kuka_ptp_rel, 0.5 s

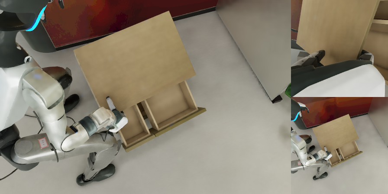R joints -12 -28 -19 -6 31 61 -5, 196 -132 347, 60 75 -28, 11 -43 -90, 88, tips -14 91 181, -10 189 173, -18 119 111, -38 113 100, -60 114 95. L joints -33 62 -9 -4 16 20 -29, 309 278 545, -14 -22 -97, 97 17 -18, 99, tips -3 71 183, -7 188 180, 3 113 110, 24 115 104, 44 119 101. Camera -76 -529 1346, 34 28 -90, 61 -79 -1

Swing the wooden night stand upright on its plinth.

R: PTP_REL {A1 0.09, A2 -0.09, A3 -0.10, A4 -0.13, A5 0.19, A6 0.53, A7 -0.16}
R: GRIP(74.4)
